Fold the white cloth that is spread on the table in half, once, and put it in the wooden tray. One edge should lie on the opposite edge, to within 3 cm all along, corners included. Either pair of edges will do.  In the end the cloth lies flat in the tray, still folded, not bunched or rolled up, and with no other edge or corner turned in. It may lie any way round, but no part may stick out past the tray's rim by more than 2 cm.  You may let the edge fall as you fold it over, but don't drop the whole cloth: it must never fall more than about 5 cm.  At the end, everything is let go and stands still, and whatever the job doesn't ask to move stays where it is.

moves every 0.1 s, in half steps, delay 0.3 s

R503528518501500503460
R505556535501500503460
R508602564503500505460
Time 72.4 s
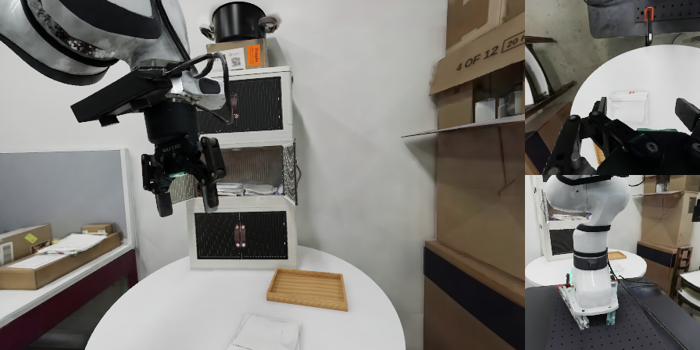C504 R472523331514599492410516541087e392432243

R510638583504502508460
R511662596503504509466
R511670601503504511476
R512672603502504513486
R516670604502506513500
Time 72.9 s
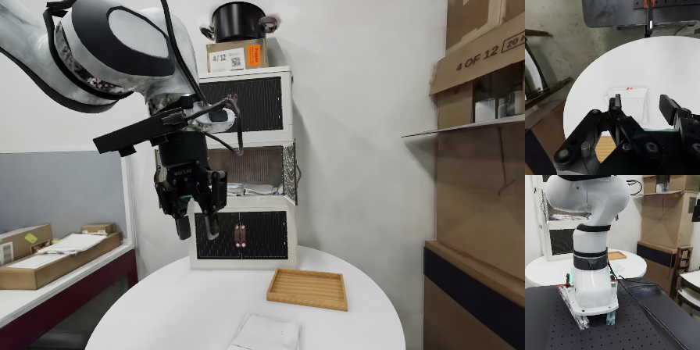C504 R473535339514599494410515540049e399428253

R523668609503506511500
R527668610503504509500
R529670611501502509500
R530672609501500509500
R527660604502500507500
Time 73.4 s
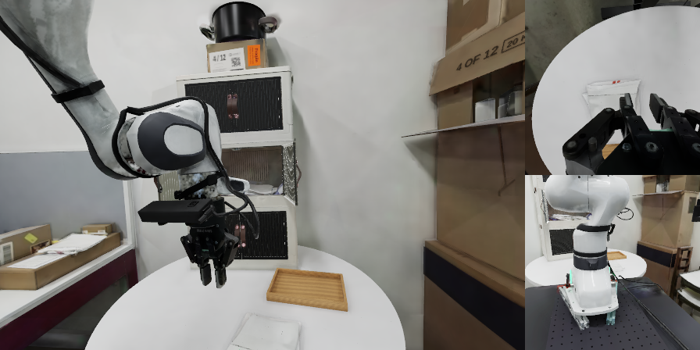C504 R474565356507600497410507542030e419424284

R524650599504500508500
R524622581504500506500
R522598566504500506500
R521560545
R516530528
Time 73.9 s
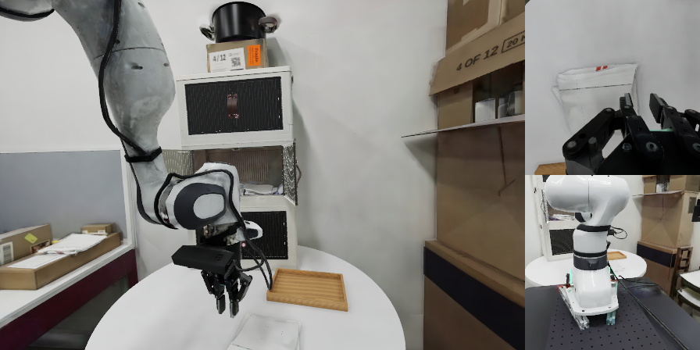C504 R476593373502600498410502543030e434437316

R511508518
R506498513
R503494509
R502496507
R501496503
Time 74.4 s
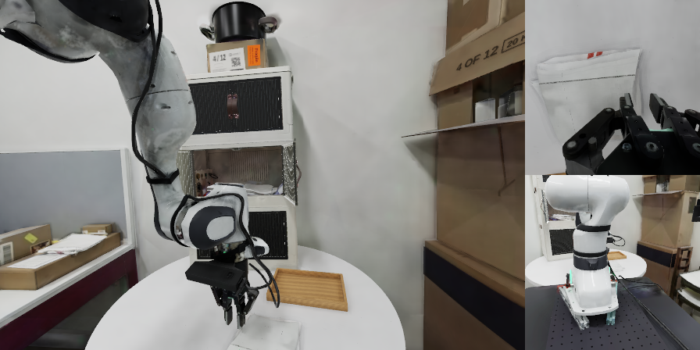C504 R479603379500600498410501543030e440446326

hold
hold
hold
hold
hold
